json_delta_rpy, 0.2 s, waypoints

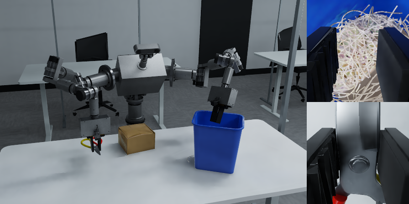R 743 -365 109, -1 -2 -100, 11 -99 2, 24. L 873 209 245, 26 -36 -90, -95 -26 -17, 25. Base. Camera 2186 -493 870, -90 26 -34, 28 96 0

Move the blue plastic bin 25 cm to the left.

{"right": {"position": {"x": -14.6, "y": 33.6, "z": 41.8}, "rotation": {"roll": 0.6, "pitch": -0.3, "yaw": -0.2}, "grip": 0.00}, "left": {"position": {"x": -12.2, "y": 9.5, "z": 31.8}, "rotation": {"roll": 4.2, "pitch": -1.3, "yaw": -5.9}, "grip": 0.43}, "base": {"forward": 0.0, "left": 0.0, "turn_left": -0.1}}
